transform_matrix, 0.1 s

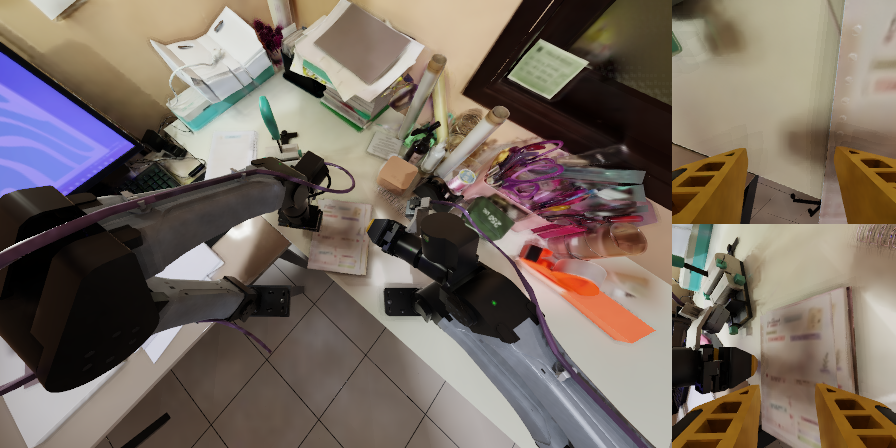R 177 -100 119, 60 51 -62, -10 -71 -69, 32. L 213 95 36, 0 2 -100, -16 -99 -2, 55. Camera 51 -2 561, 29 0 -96, 0 -100 0
right matrix: 0.796 -0.101 0.597 0.177 -0.477 -0.713 0.514 -0.100 0.374 -0.694 -0.615 0.119; gripper: 0.032
left matrix: 0.988 -0.157 0.002 0.213 -0.157 -0.988 0.016 0.095 0.000 -0.017 -1.000 0.036; gripper: 0.055

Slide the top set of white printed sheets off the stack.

right matrix: 0.795 -0.100 0.598 0.177 -0.477 -0.712 0.515 -0.100 0.374 -0.695 -0.614 0.119; gripper: 0.031
left matrix: 0.975 -0.153 0.163 0.207 -0.139 -0.986 -0.093 0.074 0.175 0.067 -0.982 0.034
